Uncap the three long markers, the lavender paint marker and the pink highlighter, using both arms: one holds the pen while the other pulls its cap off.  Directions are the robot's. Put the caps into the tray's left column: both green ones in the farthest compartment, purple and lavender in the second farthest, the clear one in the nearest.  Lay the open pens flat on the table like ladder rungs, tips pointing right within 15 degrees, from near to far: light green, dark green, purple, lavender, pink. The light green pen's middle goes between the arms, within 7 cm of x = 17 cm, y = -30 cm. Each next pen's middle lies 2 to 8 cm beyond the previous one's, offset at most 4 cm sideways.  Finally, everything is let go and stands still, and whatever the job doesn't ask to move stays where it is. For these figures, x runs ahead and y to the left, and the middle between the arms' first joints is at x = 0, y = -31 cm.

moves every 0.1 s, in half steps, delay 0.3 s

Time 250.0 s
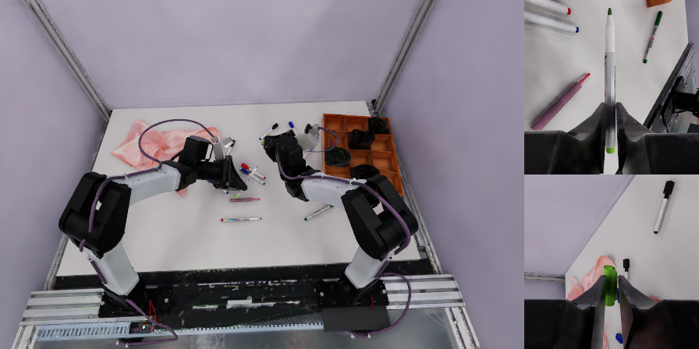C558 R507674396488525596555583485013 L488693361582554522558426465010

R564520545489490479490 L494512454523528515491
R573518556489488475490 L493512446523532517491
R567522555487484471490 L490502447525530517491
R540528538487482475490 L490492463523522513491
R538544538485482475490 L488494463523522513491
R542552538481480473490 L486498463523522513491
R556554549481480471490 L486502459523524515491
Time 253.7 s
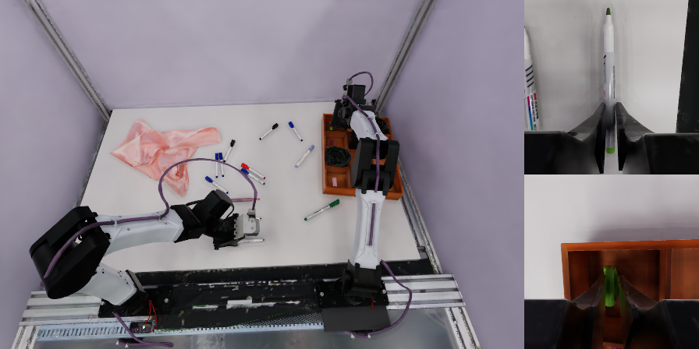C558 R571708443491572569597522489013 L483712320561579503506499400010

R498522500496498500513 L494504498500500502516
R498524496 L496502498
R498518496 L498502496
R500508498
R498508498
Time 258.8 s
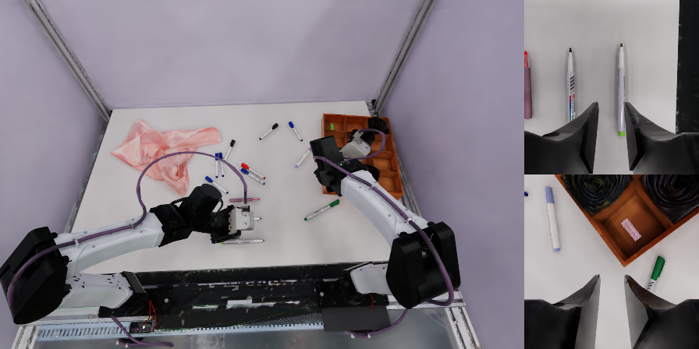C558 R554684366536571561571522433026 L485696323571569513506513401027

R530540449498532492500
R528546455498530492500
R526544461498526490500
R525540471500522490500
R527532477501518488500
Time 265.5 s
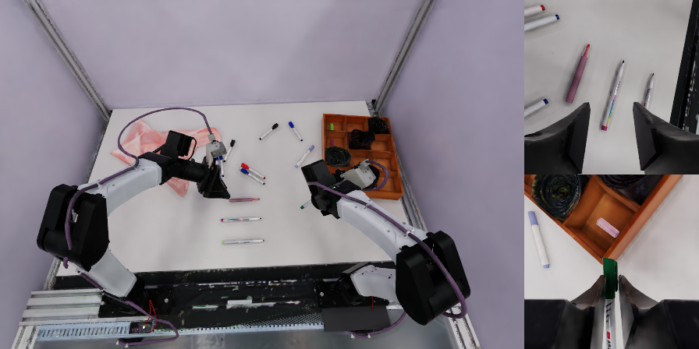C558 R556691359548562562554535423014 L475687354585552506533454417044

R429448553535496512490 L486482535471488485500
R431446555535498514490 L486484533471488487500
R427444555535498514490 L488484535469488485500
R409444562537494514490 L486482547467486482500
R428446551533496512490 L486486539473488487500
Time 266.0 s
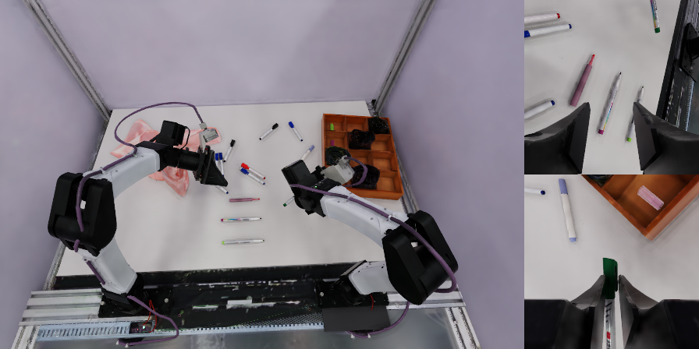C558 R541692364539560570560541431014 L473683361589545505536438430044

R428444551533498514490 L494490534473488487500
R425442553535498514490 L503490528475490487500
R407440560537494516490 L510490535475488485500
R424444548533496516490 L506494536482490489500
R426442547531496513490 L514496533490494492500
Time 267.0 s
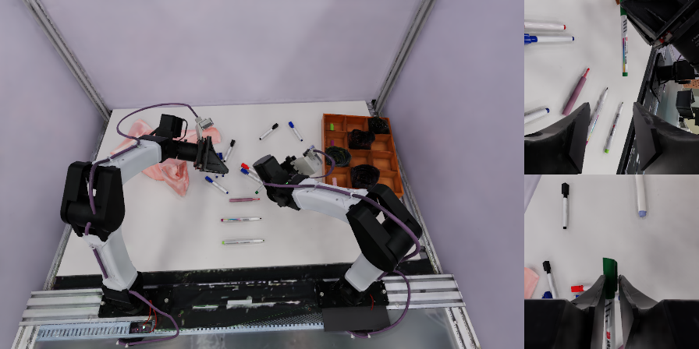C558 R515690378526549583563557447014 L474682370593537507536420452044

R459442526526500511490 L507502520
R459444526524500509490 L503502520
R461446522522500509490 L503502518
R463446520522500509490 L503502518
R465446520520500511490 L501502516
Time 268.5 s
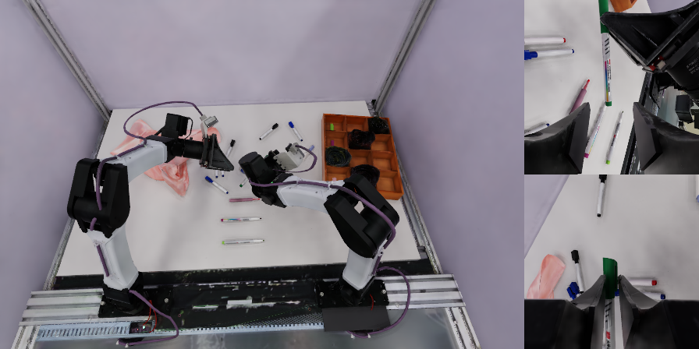C558 R504688384519542589565563457014 L477682373593535507534420451044

R498474504508502504490
R502482502
R502488500
R500490498
R500494498
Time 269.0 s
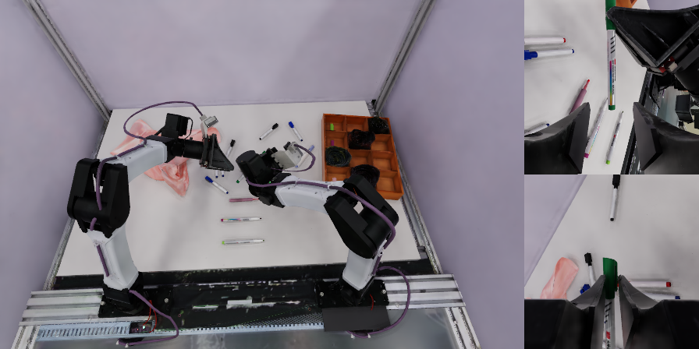C558 R502684385519537591562567460014 L477682373593535507534420451044

hold
R500504498
R500506498
R500506498
R500506498
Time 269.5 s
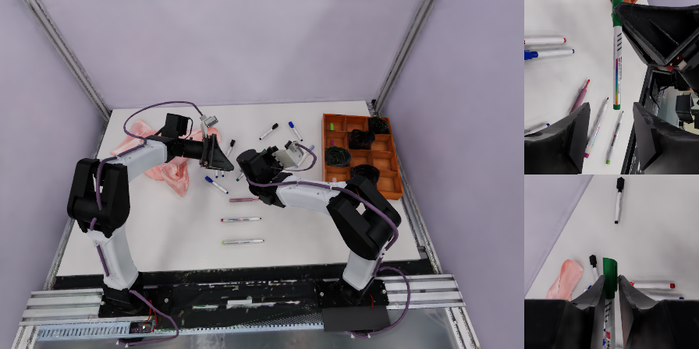C558 R502682385519536591561568460014 L477682373593536507534420451044

R500506498
R500506498
R500506498
R500506498
R500506498 L514502499
R500506498 L528504497
R500506498 L542508498
R500506498 L552510498502502498500
R500506500 L552516502
R500506500 L546524506
R500504500 L540530510
R500504500 L538532510
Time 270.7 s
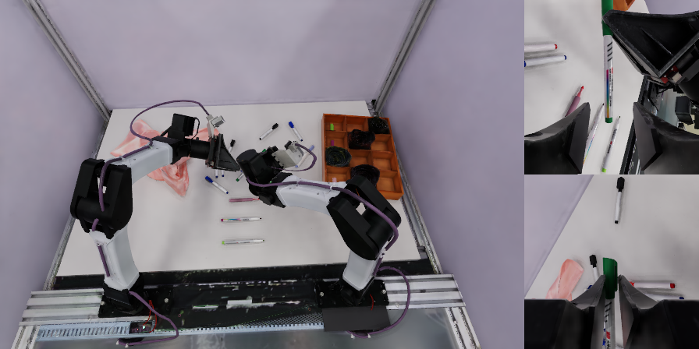C558 R502682385519536591561568461014 L483682372593535506533420450044

R500504500 L526526509
R500504500 L516518509
L504512508
L498510508
L498512506502498500483
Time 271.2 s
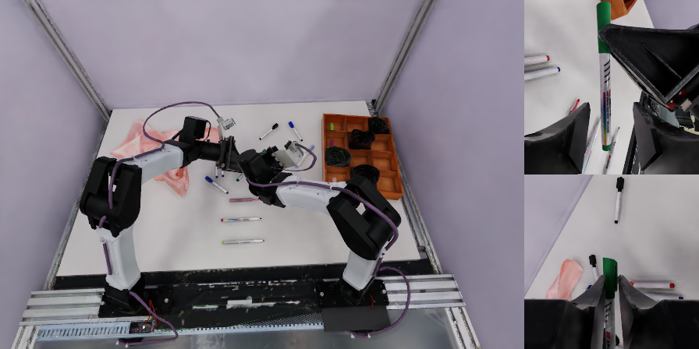C558 R502682385519536591562568460014 L491684372593535506533419451044

L498510504502500500483
L498510504502500500487
L498512502
L498512502500500500473
L498512502500500500473
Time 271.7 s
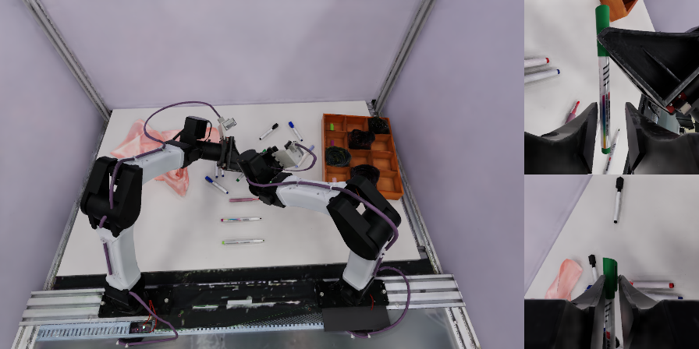C558 R502682385519536591562568460014 L491684372593535506533420451028

L498510502500500500482
L500506500500502498491
L500506500500502498491
L500504500500502498491
R512494507502506500490 L496510490494502500491
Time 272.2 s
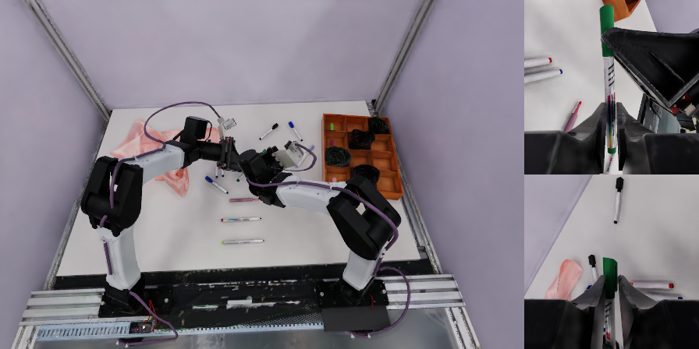C558 R502682385519536591562568460014 L491685373593536507534420451010

R523486513506512500490 L495514482488502501491
R523484513508512500490 L495514482488502501491
R529480515510514500490 L493516476484504501491
R535476518512518501490 L491520470480504503491
R539472520512520501490 L490522465478504503491
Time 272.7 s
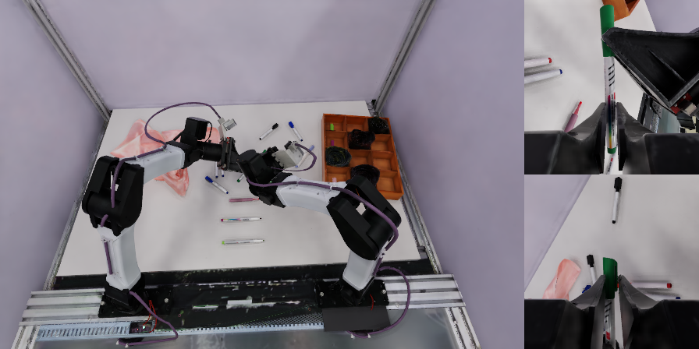C558 R502682385519536591562567460014 L491685373593535506533420451010

R545470522514522501490 L490524463476504503491
R549468524514524501490 L488526459474506503491
R553464527516526499490 L488526457472506505491
R555462527518528499490 L486526455470506505491
R559460529518530499490 L486528451468506504491
R565458529520532499490 L486530449466506504491
R563458529520532499490 L486530449466506504491
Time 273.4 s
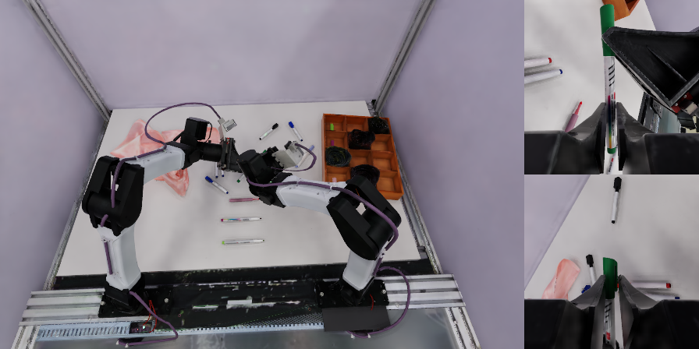C558 R502683385520537591563567460014 L491686373594535506533420451010

R563458529520532499490 L486530449466506504491
R563458529520532501490 L486528449466506504491
R563458529520532501490 L486528449466506504491
R563458529520532501490 L486526451468506504491
R561458529520532501490 L486526453468506504491
R561458529520532501490 L486526453468506504491
R551460524518526501490 L488526459470504507491
R502476498510506502490 L493512484484500505491
R469494483500492500490 L498496504
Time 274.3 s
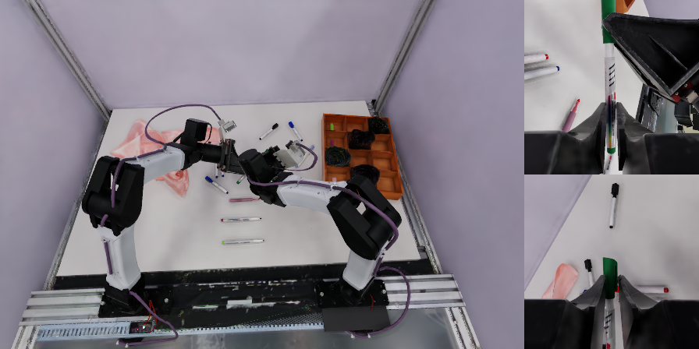C558 R507681387526534590561567457014 L490687370594534502532417454010

R467504482496488500490 L500488510
R477506487494490500490 L501486514508498498491
R490508494494494498490 L501486514508498498491
R496508496494496498490 L503486514508498498491
R496506498494496500490 L503486514508498498491
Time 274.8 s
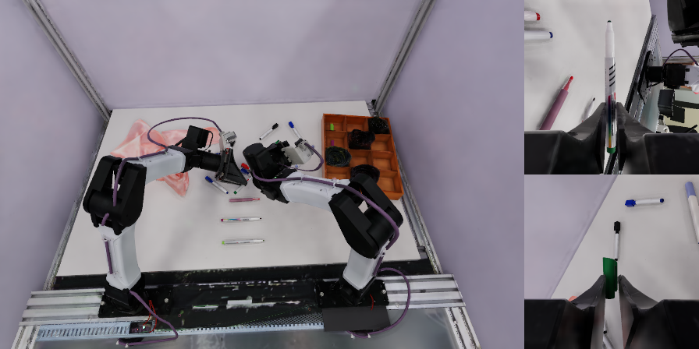C558 R512676390535526590555572457014 L489691364593537496534412466010

R496506498496496500490 L503486512508500498491
R496504498 L504488510508500498491
R498504500 L502492508506500500491
R498504500 L500498504
R500504500
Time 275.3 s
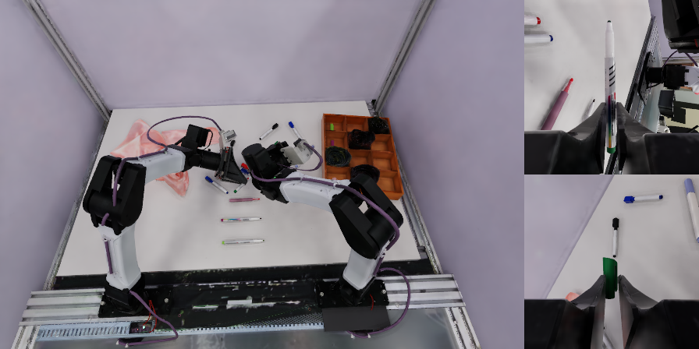C558 R511677389534528590556570457014 L489690365593537497533413464010

R502504500
hold
R502504500
hold
hold
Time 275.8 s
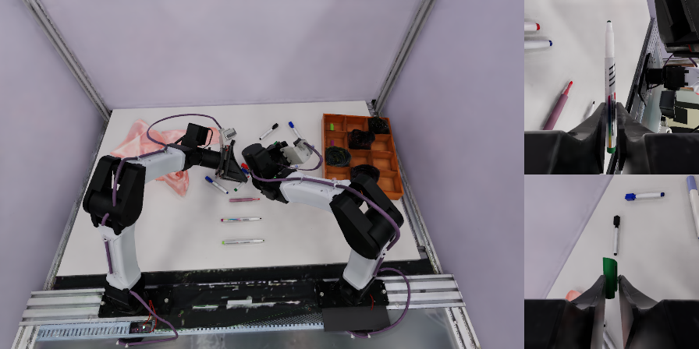C558 R511677389533528590556571457014 L489689366593537497533413463010

hold
hold
hold
R523508517494494494490 L499504482510506506491
R544512536489488487490 L496510466522514511491
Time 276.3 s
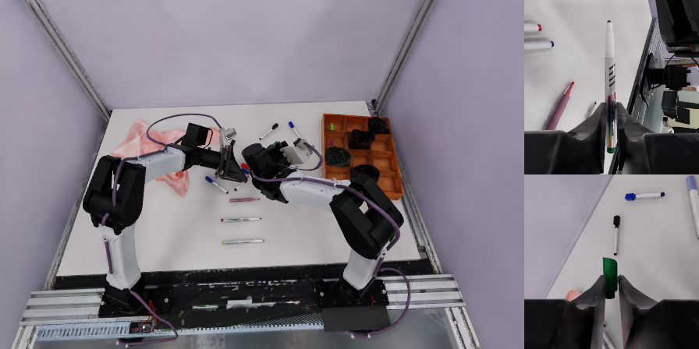C558 R511677389533528590556571457014 L489690366593537497533414462010

R562518551483482481490 L496512454529520515491
R575518562481478477490 L497510446533524516491
R563514555481474479490 L497514442529524515491
R554512553481470479490 L497524438525524517491
R550512554481468479490 L495532438523522519491
R551510560481468477490 L495534438523522519491
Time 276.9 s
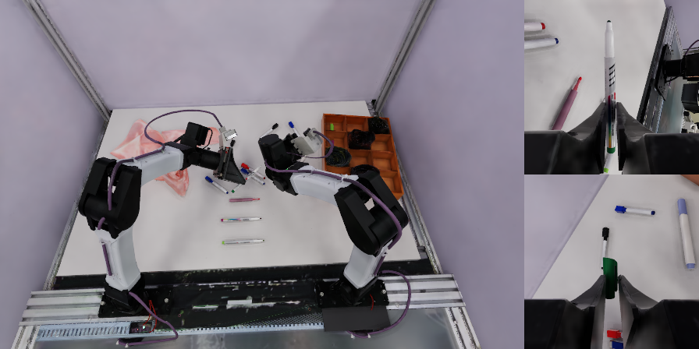C558 R523680398531533589564561454014 L488689363590543497535424445010

R532502550489474483490 L496526448515518515491
R530506553489474483490 L496522450517518515491
R532518554483472481490 L494522452517518515491
R545524564481472479490 L493526444521520517491
R540518552485478483490 L494522450513516513491
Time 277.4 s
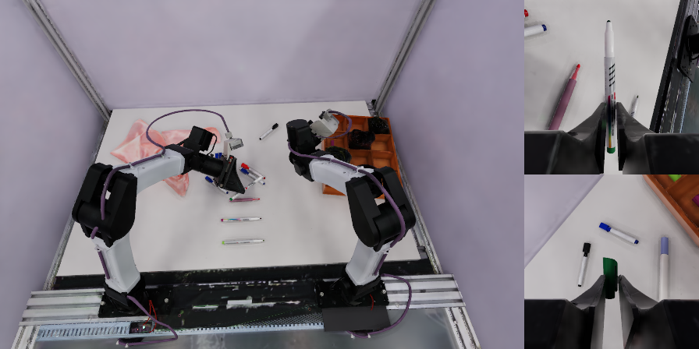C558 R535681406525539589575551457014 L487692357586551495534435432010

R544520548483478483490 L494524450515516513492
R540524548481474481490 L494526452517516515491
R549524562479472479490 L493530444519520517491
R538522548483478483490 L496522452515516515491
R546526546481478483490 L494522452517518515492
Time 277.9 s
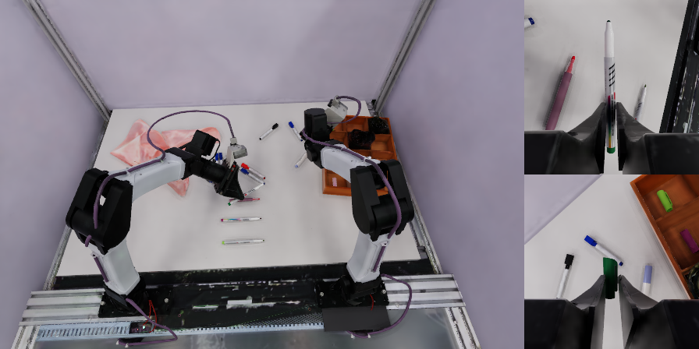C558 R544683415520544588583540461014 L486694352582558495532447421010

R544528544479476481490 L492526452517518515491
R549524556479472481490 L491530445519520517491
R559528561479472479490 L491530440523522519492
R569532557477474479490 L489532437529524521492
R552530544479476481490 L488528447525520519491
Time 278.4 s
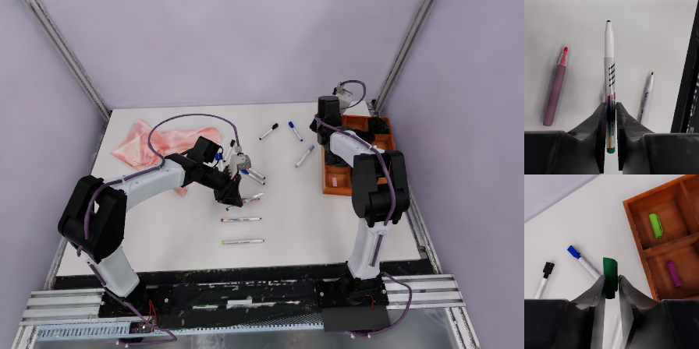C558 R554684426514551585592526469014 L486696345576565495527462411010

R548532544477474481490 L488532451527522519491
R548532544477474481490 L488536457531522521491
R536528536481478485490 L488536461523518519492
R541542530481480487490 L488544463523516517492
R539556522477480487490 L487550469523516513491
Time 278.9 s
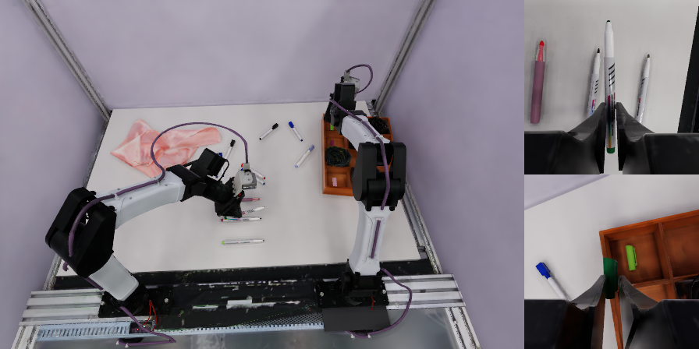C558 R566687437512557581597512478014 L485698337569573498517481403010

R527570523476482489490 L483566471523514513492
R519582519476484493490 L485570477523514513492
R508594504476488497490 L497562488520512507492
R502592500476490499490 L502552496514508503492
R502584502480492499490 L504538500508504500492
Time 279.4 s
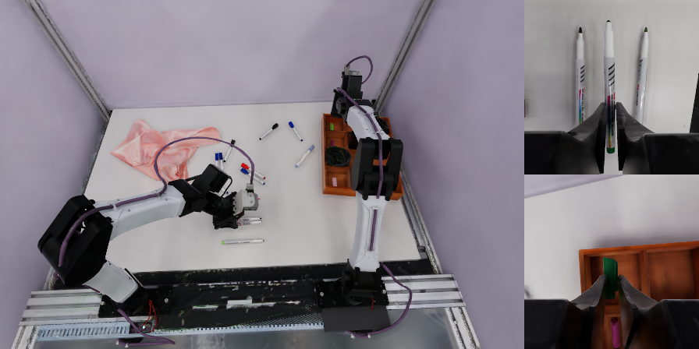C558 R573692443510563577599503485014 L482705331562579500509493401010

R502576506484494499490 L502532496
R502552506490494500490 L500530490
R502532504494496502490 L497530486
R502516502 L497532484496502504492
R500514502 L495532482496502506491
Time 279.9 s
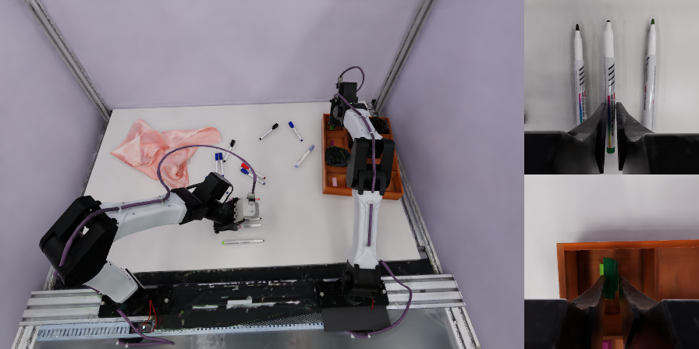C558 R573708443509572568599498489014 L482709332561579505506502400010

R500514502496498502514 L495530484496502506518
R500516502496498502514 L499516488498500504518
R502516500496498502513 L502504498500500500516
R502514498
R502506498
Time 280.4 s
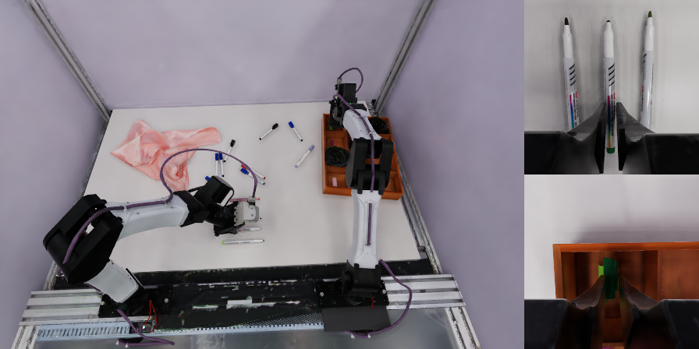C558 R573708444508573568599498490019 L482713330560580503505500400018

hold
hold
R502474502506500500500 L500482502502498496500
R502448504510500498500 L504466504506498492500
R502412506516500499500 L508440508513500487500
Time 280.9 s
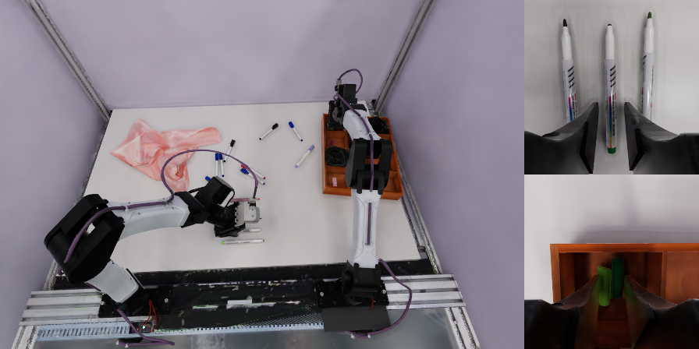C558 R573710443507574567600499491026 L482713330560580504504501400027

R502376508524500499500 L512414511519500481500
R502344510530500499500 L513404513521500479500
R502352510528500499500 L508430506515500485500
R502348508528500497500 L506440504513500487500
R500380504522500499500 L502464502506500492500
R498400504520500499500 L502472500504500494500
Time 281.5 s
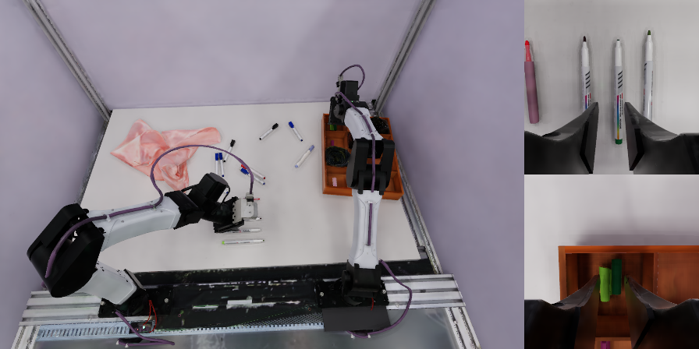C558 R574702444507571570600499491026 L484703332566574511505510401027

R498404502518500499500 L500478500
R498398502520500499500 L500484498
R498392502520500499500 L500484498
R498390502522500499500 L502484498
R494392496522502499500 L500486498
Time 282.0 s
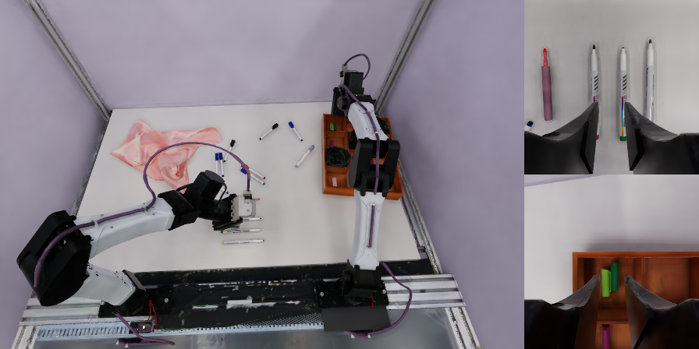C558 R574693445507566575600500491026 L484699333569571513505513401027

R490396492520504499500 L500490498
R471416471518512501500 L500494498
R452440450514522503500
R458460452510522502500
R444462455512524503500
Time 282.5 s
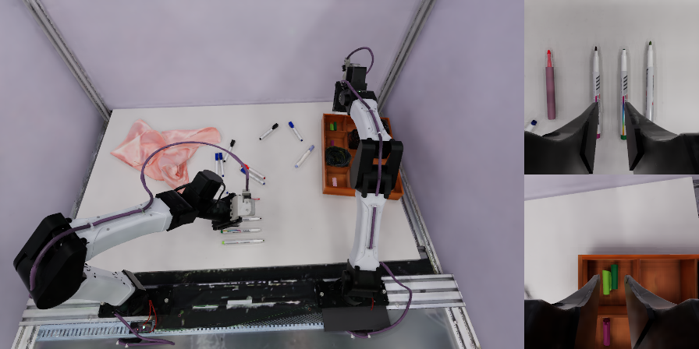C558 R574685445507563578600500491026 L484697333570571514505514401027

R440460459516528503500 L504496500
R452464454514530505500 L504496502
R450462448516534505500 L504496502
R448458448518536505500 L504496502
R456460450516536505500 L504496502
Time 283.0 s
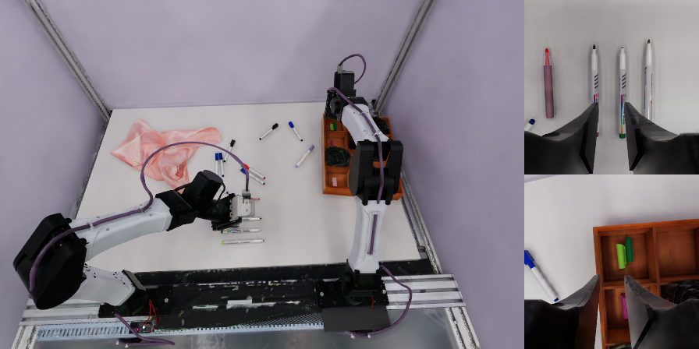C558 R565687434514566574598500482026 L484697332569571513505514401027

R452464446516536505500 L504496502
R451470444514538505500 L502498502
R461478440512538503500
R459488440510540504500
R461500434508542504500
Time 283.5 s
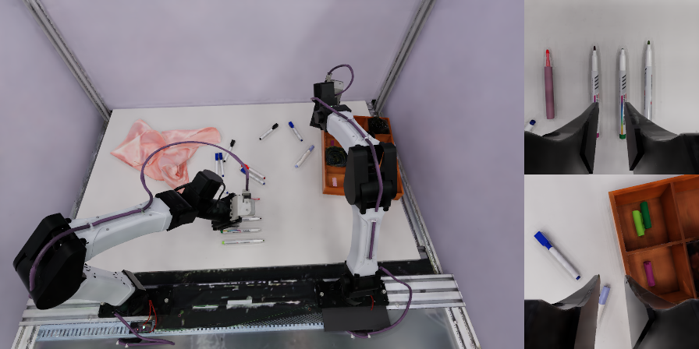C558 R554688425523566572595502469026 L484697332569571513505514401027

R473504437506540502500
R483514445506534500500
R494516458508530500500
R502516468508526498500
R505512474508522498500
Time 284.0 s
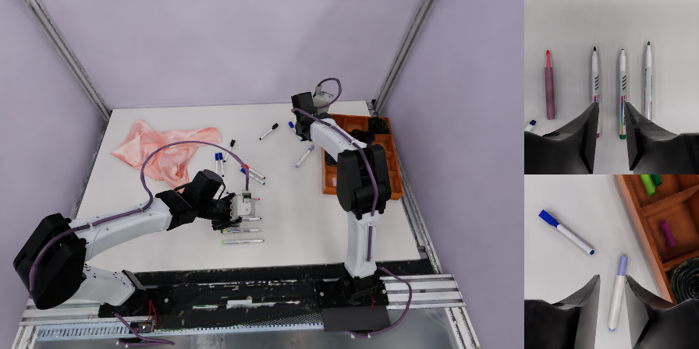C558 R544692416532567567589504454026 L484697332570571513505514401027

R503508482508518498500
R503512484508514496500
R503514488506512496500
R503518488506512496500
R502518490506510496500
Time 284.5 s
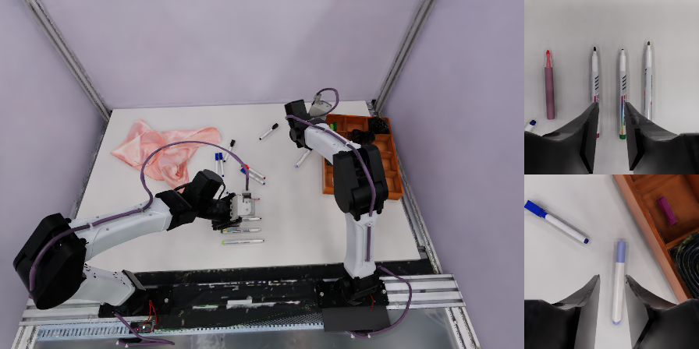C558 R543696412537568564584505445026 L484697332570571513505514401027

R502524490504510496500
R503526488504510494500
R502520490504508494500
R502514490504508494500
R502508490504508494500
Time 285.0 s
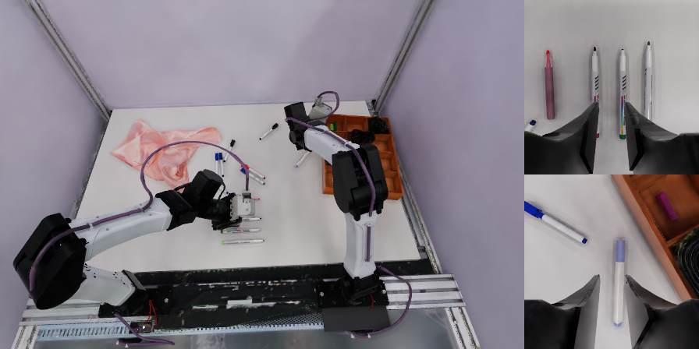C558 R543698412538567563582507443026 L484697332570571513505514401027

R502506490504508494500
R502508490504506494500
R500506490502506494500
R502504494502504496500
R504496500
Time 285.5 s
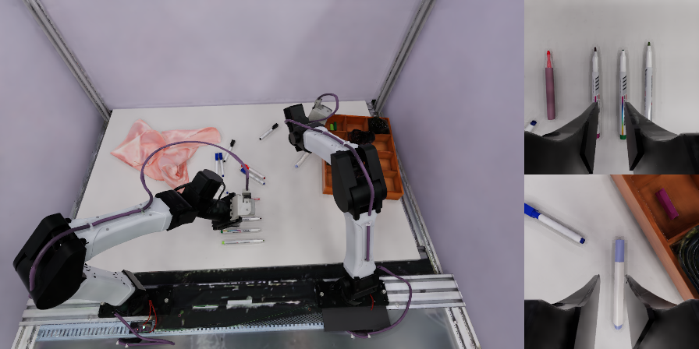C558 R543700411540566563581507442026 L484696332570570514505514401027

R504496500
hold
hold
hold
hold
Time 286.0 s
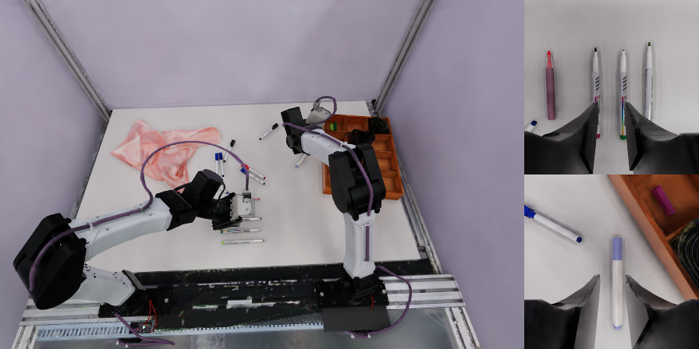C558 R543701410542565563580506440026 L484696332570570514505514401027

R509498514496500502500
R519498531494498504500
R526498545490498508500
R528498553488498509500
R524516539484496507500
R515534523480494505500
R504550506478492503500
R502556502476490503500
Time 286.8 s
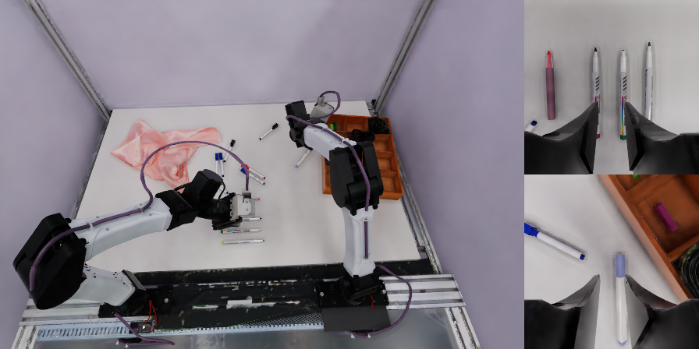C558 R548700418543567561578507438026 L484696332570570514505514401027

R500548500480492503500
R502536502484492503500
R502526502488494503500
R500520504490494504500
R500516504492494504500
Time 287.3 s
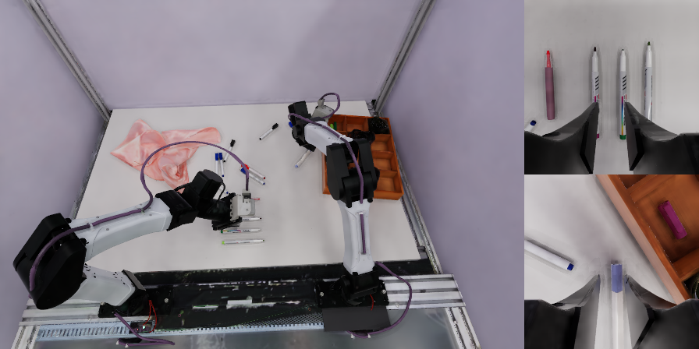C558 R549709418542572555579501438026 L484697332570570513505514401027

R500516504492494504500
R500512504492496504500
R500516504492496504500
R500516502492496504500
R500518498492496502500
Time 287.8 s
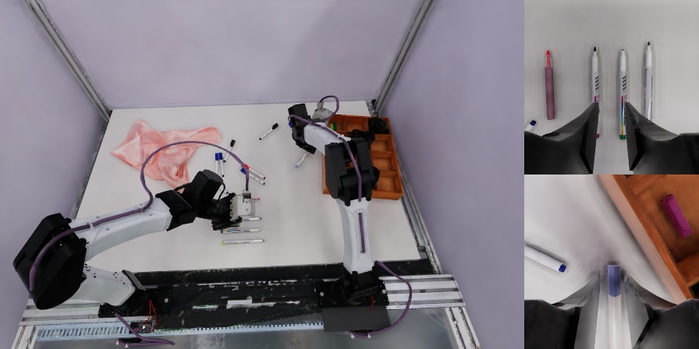C558 R549712418542574553579498439026 L484697332570570513505514401027

R500518498492496502500
R500518498492496504500
R500516498492496504500
R500516498492496504500
R500516498492496502500 L493492518486492495518
R500516496492496502500 L486484533474486489518
R500516492492496502474 L482476551463480482513
R500516490492498502474 L481462561459476478500
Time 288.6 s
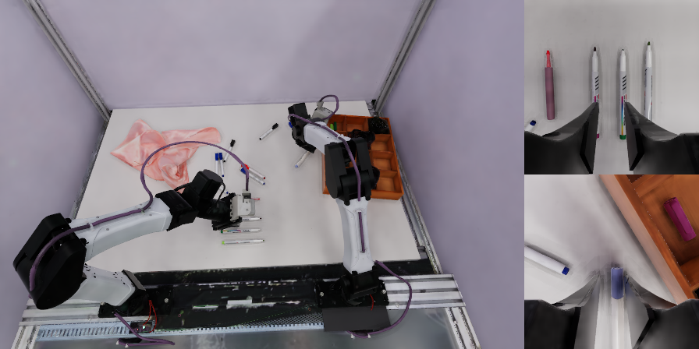C558 R549713419542574553579499439026 L484697332570570513505513401029

R500496492498498502483 L485454557455476474500
R498476496502500502489 L486454549453478474500
R498450498508500504489 L484458545449478474500
R498426502514500507489 L484458543449478474500
R496396504522500509490 L486460537453482474500
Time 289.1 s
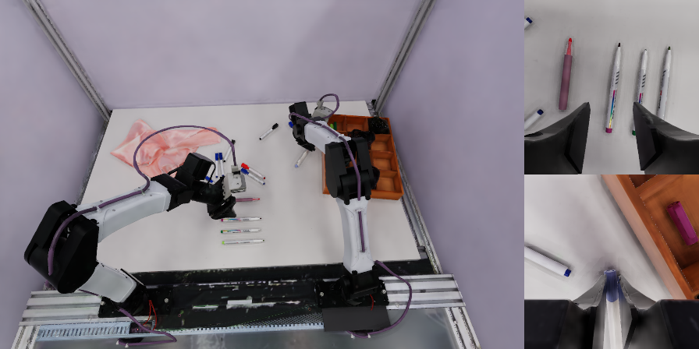C558 R549713419541575553580499440012 L480695343575566511520493402044

R494368506529500511490 L489460531457484476500
R494344510537500512490 L489462527461486478500
R474344499543502516490 L489460529461484478500
R455362484547502520490 L486460533461484478500
R443388475545504522490 L486462533463484480500
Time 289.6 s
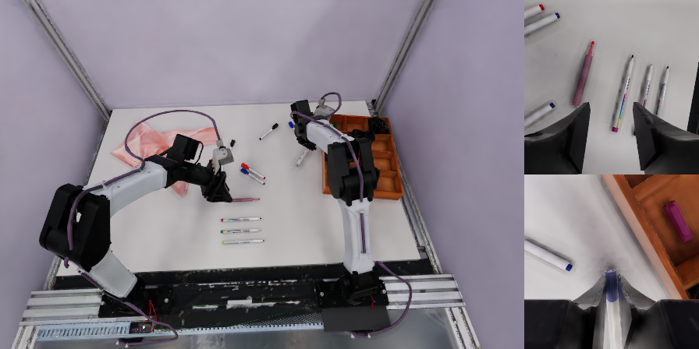C558 R548708418538575554581502441012 L477691353582557506530466411044

R425410470543504524490 L486462533465486480500
R409418472545502526490 L487462529465486480500
R406424466545504528490 L485462531465486480500
R410424460545506530490 L484462533463484480500
R414418464547508530490 L486464533463484480500
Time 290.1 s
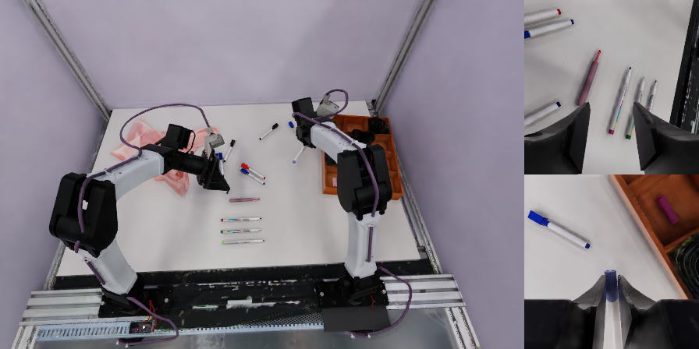C558 R543696412532570564580516442012 L474687360587550505535447423044

R418416466549510530490 L488464533463484480500
R420416464549512530490 L497466530467484480500
R420418462549512530490 L503468530469486483500
R422420462547512530490 L506470532473486483500
R424420462547514532490 L519474531483490485500
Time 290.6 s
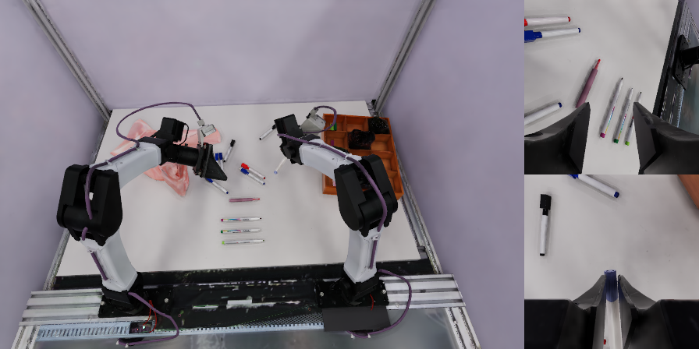C558 R525694400521565573578534447012 L472685367591542505537429440044

R432420465545514532490 L525480529490494490500
R443422469543514530490 L529482525498496492500
R455424476539514528490 L531484519500500494500
R471426489535514524490 L525482515502500494500
R478428493531514521490 L517482513
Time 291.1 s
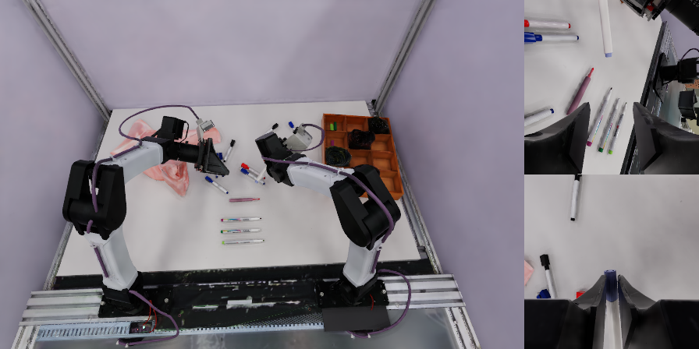C558 R511693391515558580574548452012 L473684371592538507537420452044

R482432491529512519490 L509482514
R482434489527510517490 L505484512
R483436487527510517490 L504484510
R482436489525510517490 L504486510
R484436491525510517490 L504486510
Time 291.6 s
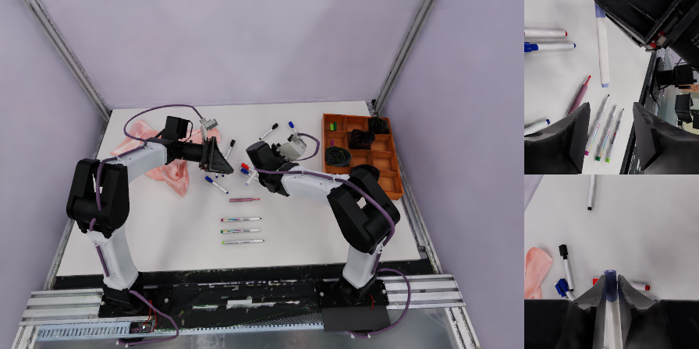C558 R505691387513552584569556455012 L477684372593537507535419453044

R486438489525510517490 L504488506
R488438491523508515490 L502494502
R494440494521508515490
R498438498521508513490
R502440500521508513490
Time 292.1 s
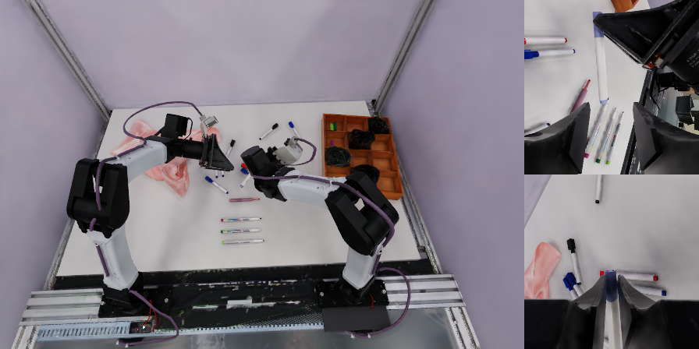C558 R502690385511550586567560457012 L477683373593536508535420452044

R502440498519508513490
R502442498519508513490
R500440498519508513490
R500446500518506511490
R500462502512506509490
